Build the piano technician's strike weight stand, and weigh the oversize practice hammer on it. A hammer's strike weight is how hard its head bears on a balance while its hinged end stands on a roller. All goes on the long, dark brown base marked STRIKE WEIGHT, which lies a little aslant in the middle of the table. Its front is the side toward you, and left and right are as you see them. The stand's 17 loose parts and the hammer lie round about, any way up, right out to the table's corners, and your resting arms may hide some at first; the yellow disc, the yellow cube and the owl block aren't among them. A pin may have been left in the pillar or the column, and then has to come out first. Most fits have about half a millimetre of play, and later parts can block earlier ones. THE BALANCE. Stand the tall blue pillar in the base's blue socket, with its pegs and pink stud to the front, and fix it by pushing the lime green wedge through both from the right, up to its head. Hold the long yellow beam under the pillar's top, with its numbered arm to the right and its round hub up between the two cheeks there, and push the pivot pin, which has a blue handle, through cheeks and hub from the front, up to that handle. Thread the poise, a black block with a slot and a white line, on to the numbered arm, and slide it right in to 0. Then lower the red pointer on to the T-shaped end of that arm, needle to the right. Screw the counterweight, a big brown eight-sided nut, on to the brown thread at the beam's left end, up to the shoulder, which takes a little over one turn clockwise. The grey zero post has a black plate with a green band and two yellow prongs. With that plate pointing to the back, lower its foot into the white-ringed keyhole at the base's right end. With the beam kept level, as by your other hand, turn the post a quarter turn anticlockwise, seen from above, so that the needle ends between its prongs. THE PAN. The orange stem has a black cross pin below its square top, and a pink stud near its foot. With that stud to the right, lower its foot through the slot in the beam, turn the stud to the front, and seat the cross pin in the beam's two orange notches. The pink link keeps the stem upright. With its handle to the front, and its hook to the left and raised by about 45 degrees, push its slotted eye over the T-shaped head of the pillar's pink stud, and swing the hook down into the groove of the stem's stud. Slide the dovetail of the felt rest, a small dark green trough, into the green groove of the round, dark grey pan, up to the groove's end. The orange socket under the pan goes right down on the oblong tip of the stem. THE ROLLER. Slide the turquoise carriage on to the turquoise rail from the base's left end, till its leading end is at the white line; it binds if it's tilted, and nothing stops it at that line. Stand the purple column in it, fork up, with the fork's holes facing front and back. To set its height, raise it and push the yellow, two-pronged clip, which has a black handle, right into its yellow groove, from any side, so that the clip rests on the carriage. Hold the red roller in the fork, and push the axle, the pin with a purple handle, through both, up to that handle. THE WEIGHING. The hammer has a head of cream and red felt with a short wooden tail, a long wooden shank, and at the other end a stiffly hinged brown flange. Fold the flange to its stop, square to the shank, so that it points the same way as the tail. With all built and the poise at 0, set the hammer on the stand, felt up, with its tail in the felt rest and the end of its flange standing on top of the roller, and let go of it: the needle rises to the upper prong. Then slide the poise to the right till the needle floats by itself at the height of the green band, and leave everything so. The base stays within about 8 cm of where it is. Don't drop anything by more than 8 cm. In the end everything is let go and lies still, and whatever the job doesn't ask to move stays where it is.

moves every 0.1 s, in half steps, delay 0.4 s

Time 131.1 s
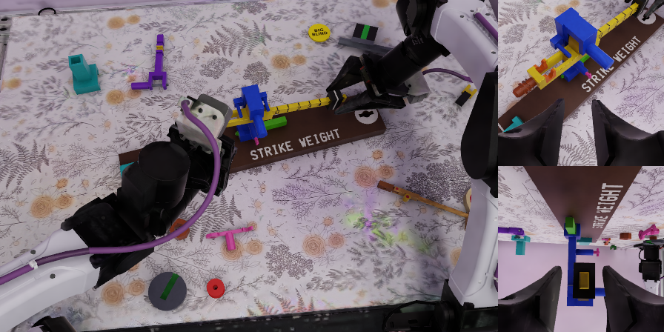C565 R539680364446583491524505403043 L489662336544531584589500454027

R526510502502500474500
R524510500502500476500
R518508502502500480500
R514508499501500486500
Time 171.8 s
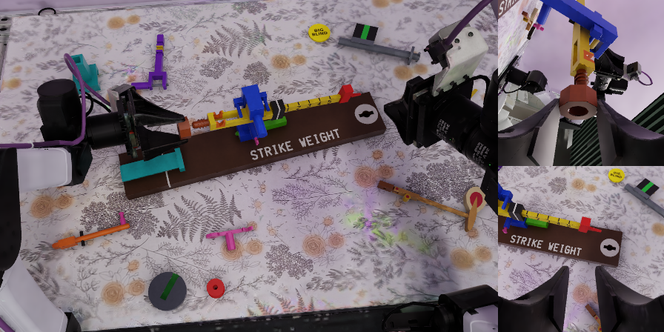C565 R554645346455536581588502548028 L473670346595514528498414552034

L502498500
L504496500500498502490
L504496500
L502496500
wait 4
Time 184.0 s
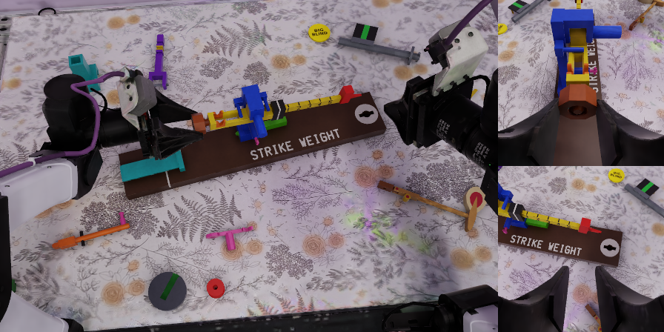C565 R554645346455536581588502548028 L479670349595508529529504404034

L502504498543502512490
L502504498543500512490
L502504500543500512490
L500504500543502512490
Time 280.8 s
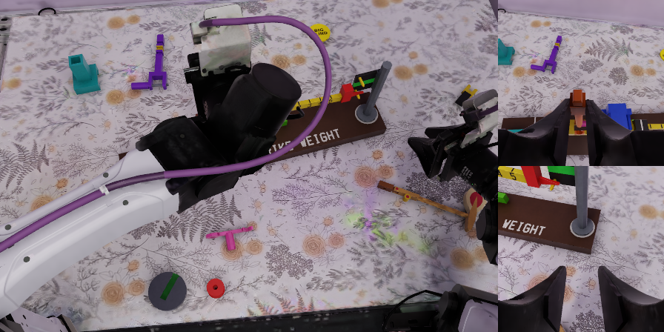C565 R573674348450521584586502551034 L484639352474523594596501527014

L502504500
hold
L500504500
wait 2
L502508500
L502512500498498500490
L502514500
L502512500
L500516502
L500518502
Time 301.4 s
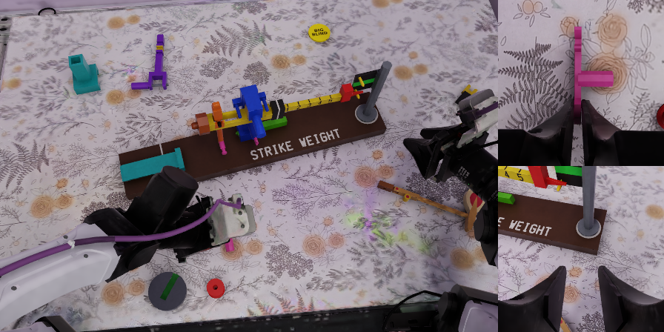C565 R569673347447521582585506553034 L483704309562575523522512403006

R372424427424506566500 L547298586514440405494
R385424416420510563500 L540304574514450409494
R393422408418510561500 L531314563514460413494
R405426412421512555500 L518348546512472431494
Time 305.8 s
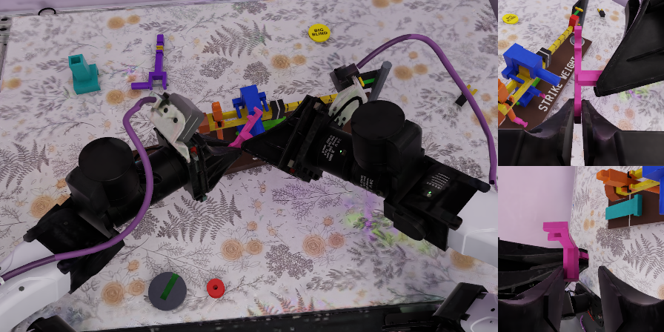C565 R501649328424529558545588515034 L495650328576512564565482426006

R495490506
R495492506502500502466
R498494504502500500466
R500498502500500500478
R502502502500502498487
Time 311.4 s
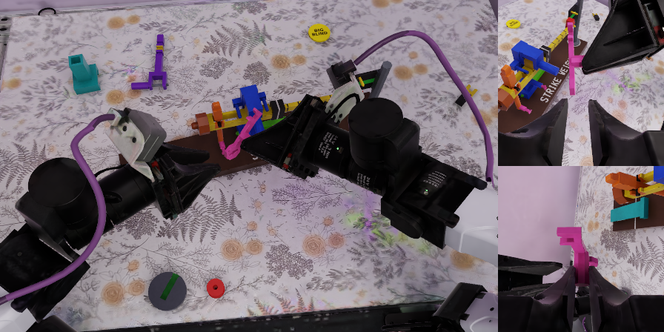C565 R500647328423527558543589516014 L487645321577509563564483425020

hold
L500496500
L500496500
hold
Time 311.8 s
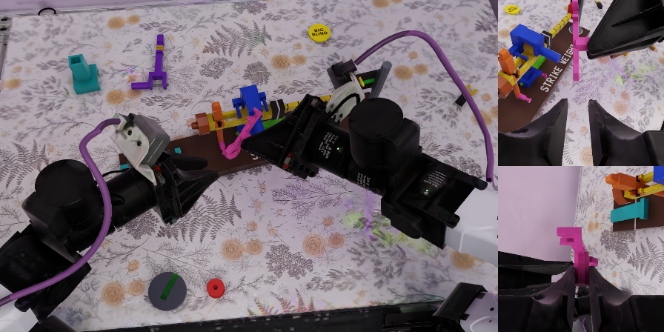C565 R500647328423527558543589516014 L486649320577513563564482426020

hold
hold
L500496502
hold
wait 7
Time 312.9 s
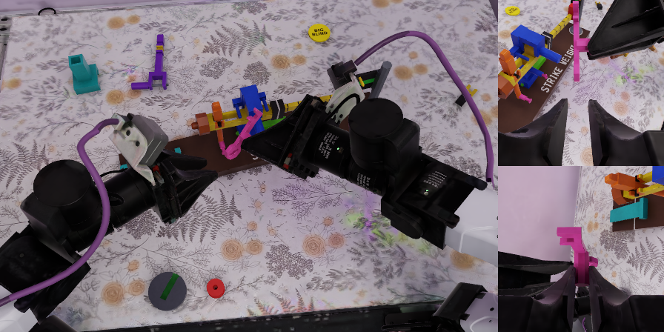C565 R500648328423527558543589516014 L486649320577513563564482425020

R513506493509504491490 L483498486
R527510486518506479490 L466496473
R535538485536510457490 L423480485502486504500
R535562487552512436490 L392470501499472508500
R525598494566512411490 L361464528495454514500
R523620508575514394490 L348452543493444515500
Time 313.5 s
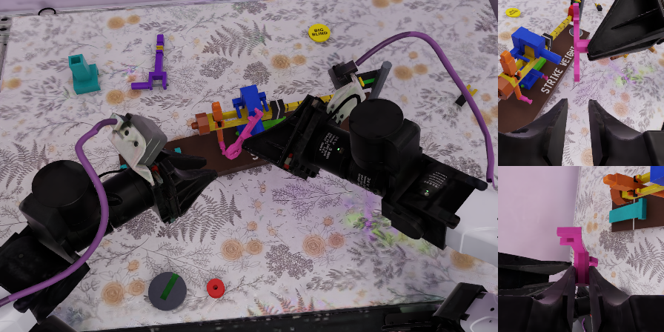C565 R501648328425527560545588516014 L485648320577511563564482425020

R520616524578516388490 L338436538495438516500
R519600536582516389490 L333434530495434516500
R514568541577518400490 L340442512493436515500
R511544541572516412490 L349446501491438515500
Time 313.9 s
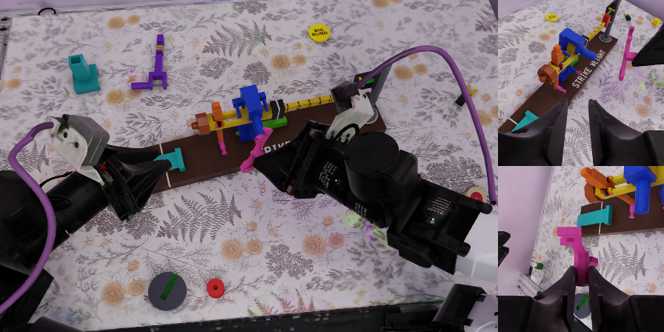C565 R505655324434531568566568532014 L466642323563509577578486439020

R503526540563518423490 L370454489491446513500
R499520540556520429490 L387464486489452511500
R488518547550522434490 L419478485489464507500
R475510554547522440490 L439482485490472505500
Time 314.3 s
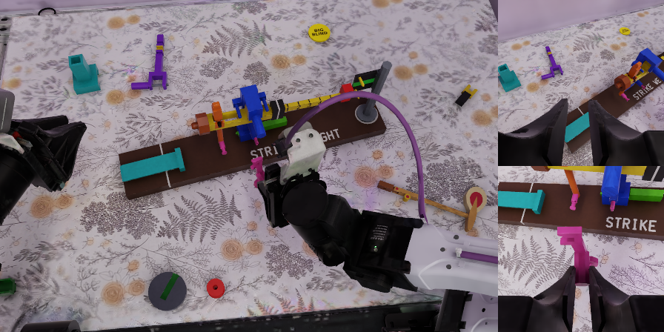C565 R506673326454537581589512545014 L438630329530510595595493471020

R467492561537518461490 L467488489492484503500
R467482559528516476490 L483490490494490501500
R473470552521510492490 L491492493496494502500
R478466550514508499490 L495492494
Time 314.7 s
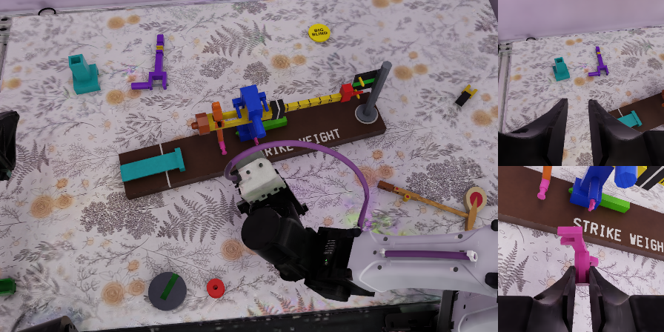C565 R507682331473531591586466538014 L421624328506512599600498495020

R485474535510506501490 L494490495
R486482521506504501490 L494490495
R483488509 L496490496
R483492507 L496494498
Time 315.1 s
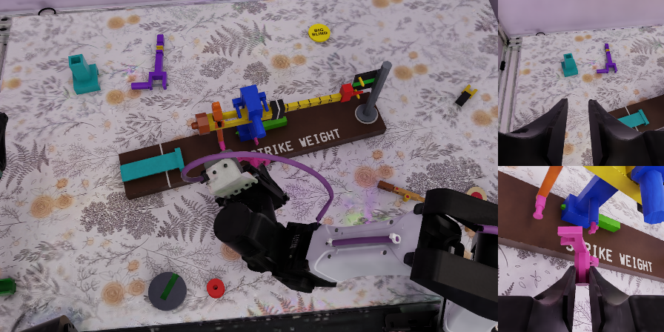C565 R503683338481524595582450529014 L418624327502514599600499499020

R485492507
R486492505
R488492505
R494494501
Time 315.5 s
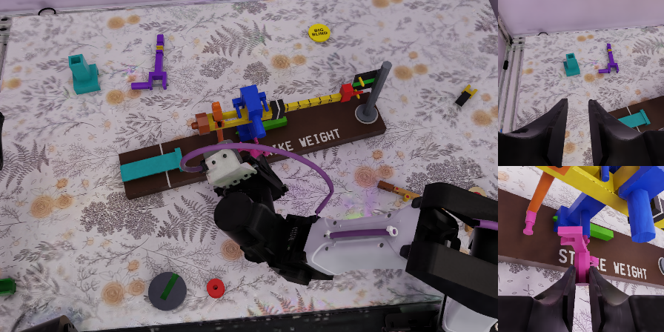C565 R503681340482522596582450527014 L417623326500515599600499500020

R498498500
hold
hold
hold
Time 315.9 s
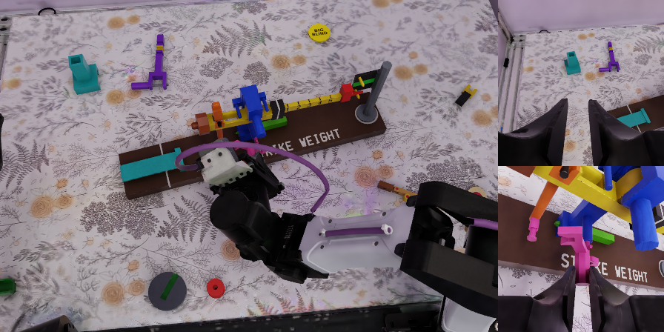C565 R501681341483521596583450526014 L417623326500516599600499501020

hold
hold
R498500500
R498500502
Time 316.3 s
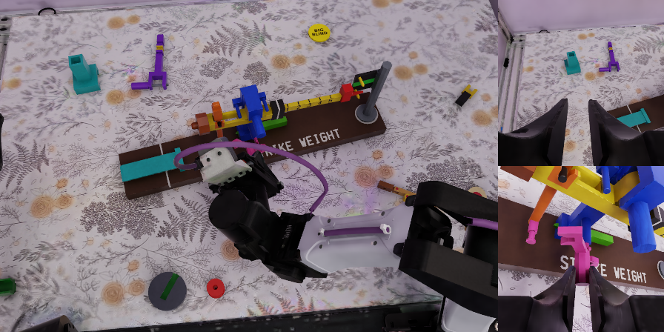C565 R501680341483521596583450525014 L417623326500516599600499501020

hold
hold
R496498500
R496498500
R496498500
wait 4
R500502502
R499502506
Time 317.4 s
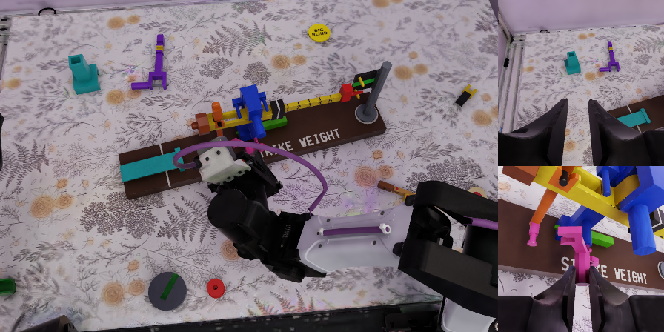C565 R501680342483520596583450525014 L417623326499516599600499501020

R499502506
R500502504
R501502506
R501502506
R499502508
R499502510
R499502510
R499502506
R500502504
R498502504
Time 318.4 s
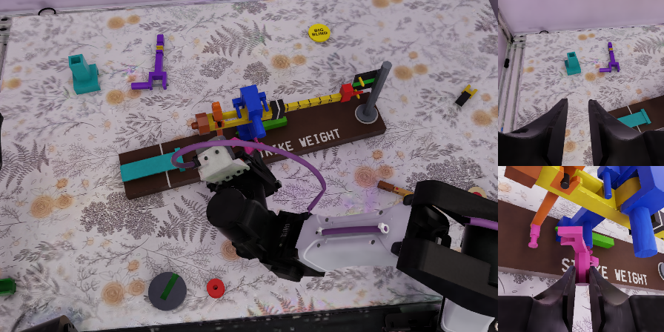C565 R500680342483520597583450525014 L417623326499515599600499501020

R498502504
hold
hold
hold
hold
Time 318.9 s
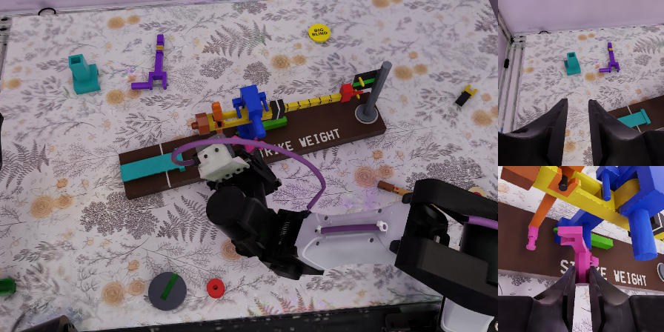C565 R500680343484520597583449524014 L417623326500515599600499500020

hold
hold
hold
R500500504
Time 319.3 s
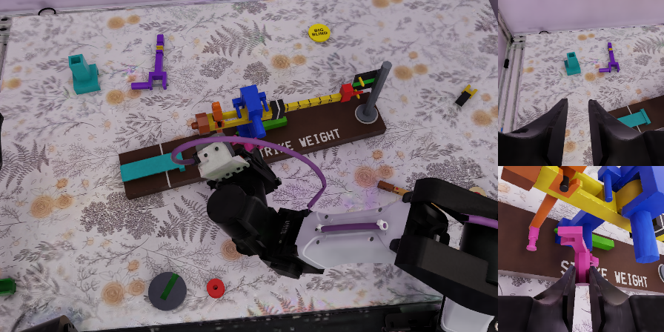C565 R500680343483521596583450525014 L417623326500515599600499500020

R499500506
R499498510
R499498510
R499498510
R499500506
hold
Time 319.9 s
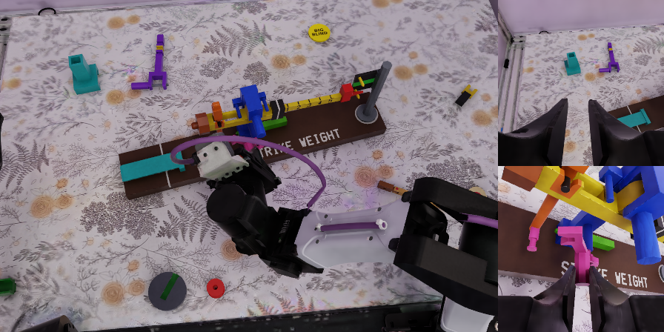C565 R500680343483521596582449525014 L417623326500515599600499500020

hold
hold
R500502504
R497502508
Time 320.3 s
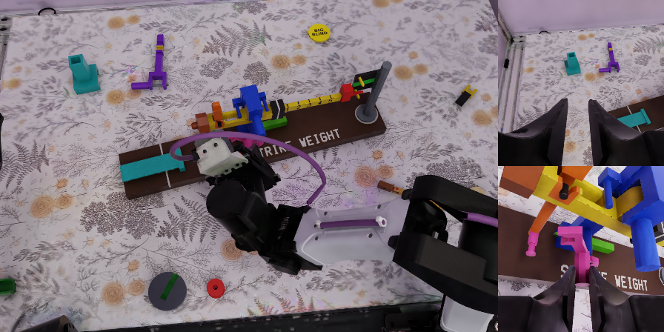C565 R500680344483521596582449526014 L417623326500515599600499500020

R497502510
R497502512
R497502508
R500502504
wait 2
R496504500503498490490
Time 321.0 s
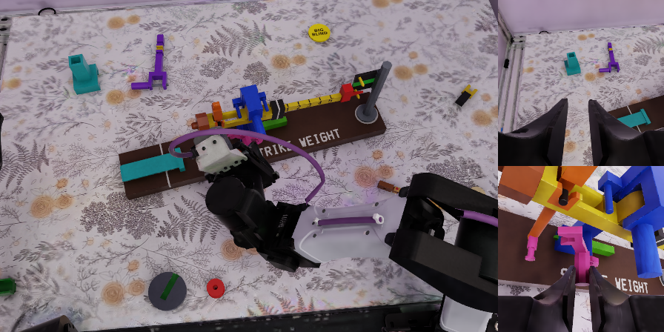C565 R499680346483521596583449525014 L417623326500515599600499500020

R494506495506498478490
R492510495511500463490
R491512493514502455490
R491514493514502449490
R492514495515500447490
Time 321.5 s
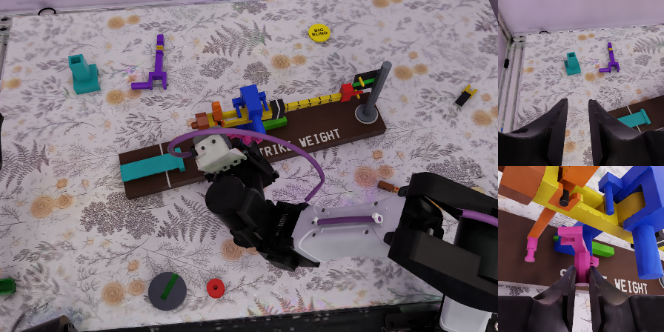C565 R499680346483520596581448525014 L417623326500515599600499500020

R494512495513498447490
R494514495513498447490
R494514495512498451490
R496512496512500453490
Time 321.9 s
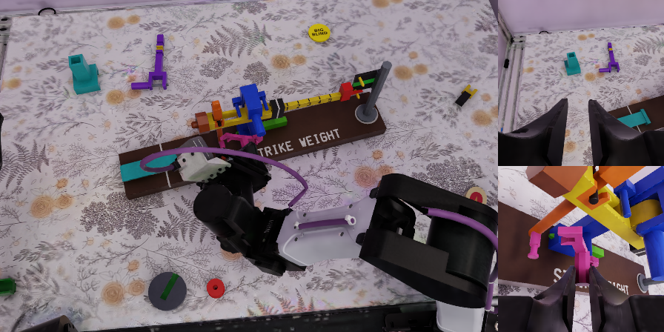C565 R498681346489517598568430520014 L417623326500515599600499500020

R496510496509498463490
R498508496507498470490
R498506496504498482490
R498504496503498490490
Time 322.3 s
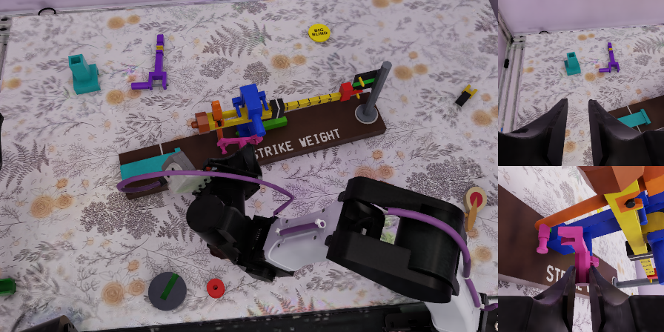C565 R496682345492512599549414514014 L417623326500515599600499500020

R498502496
R498502496
R498502496
hold
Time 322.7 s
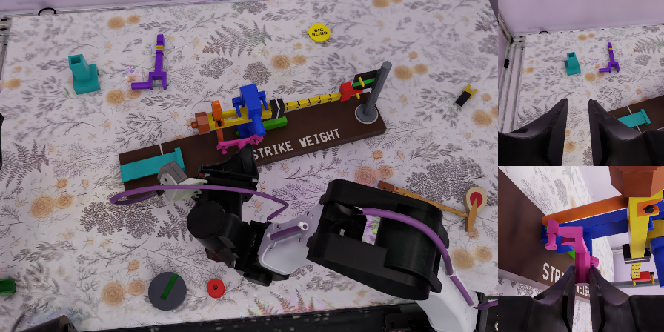C565 R496683345494510599535407511014 L417623326500515599600499500020

hold
hold
hold
R498502498501500494490
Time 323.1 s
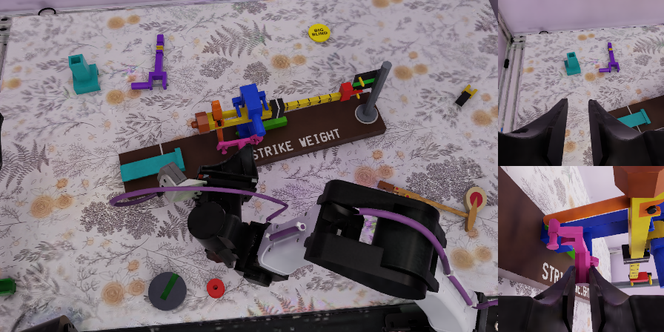C565 R496683345494509599534407511014 L417623326500515599600499500020

R500504498503500488490
R502506500504500480490
R502506500504500476490
R502508500504502474490
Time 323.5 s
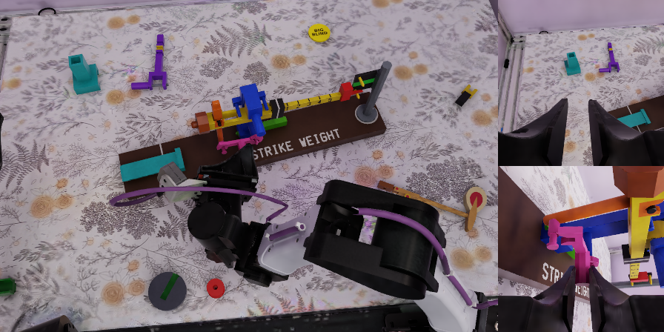C565 R496683345494509599534407511014 L417623326500515599600499500020

R500508500506502472490
R500508500506502472490
R502508500506502472490
R500506500504502474490
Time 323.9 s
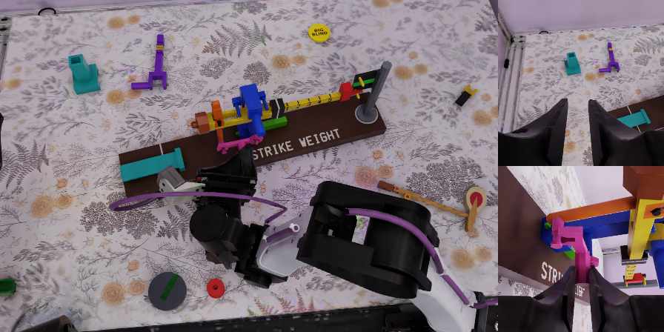C565 R496684345494507600527404509014 L417623326500515599600499500020

R500506500504502478490
R500504500501502484490
R500502500501502490490
R500502500499502494490
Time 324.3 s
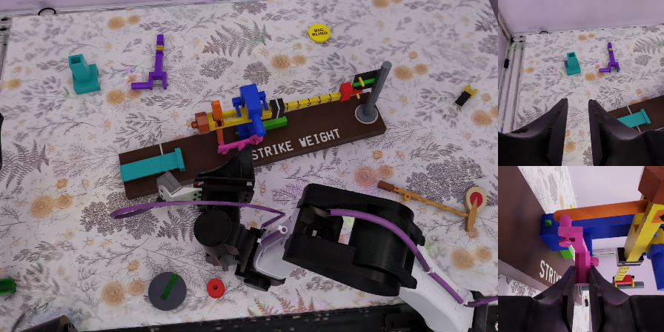C565 R495684345495504600516401505014 L417623326500515599600499500020

hold
hold
hold
R500502500500502496514
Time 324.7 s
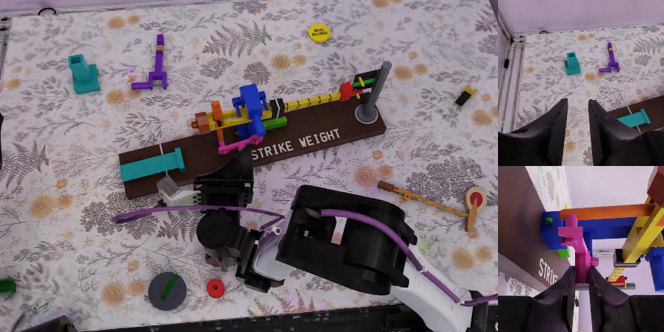C565 R495685345495503600509400504014 L417623326500515599600499500020

R500500500500500498513
R500500500500500498512
hold
hold
